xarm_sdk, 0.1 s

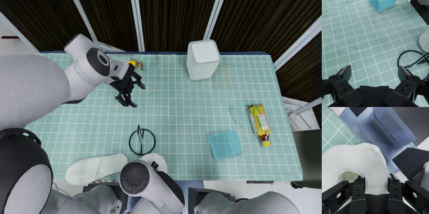R 116 57 107, 0 0 -100, -76 65 0, 32. L 441 109 169, -17 -58 -80, -96 28 0, 85. Camera 122 0 862, 37 2 -93, 6 -100 1
right.set_servo_cartesian([116.2, 57.3, 107.5, 179.9, 0.1, -130.6])
right.set_gripper_position(324)
left.set_servo_cartesian([440.8, 108.7, 168.9, 179.8, -37.2, -106.4])
left.set_gripper_position(850)

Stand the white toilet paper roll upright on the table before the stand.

right.set_servo_cartesian([116.5, 64.8, 100.3, 179.9, 0.1, -131.7])
right.set_gripper_position(656)
left.set_servo_cartesian([440.6, 108.5, 168.8, 179.8, -37.2, -106.3])
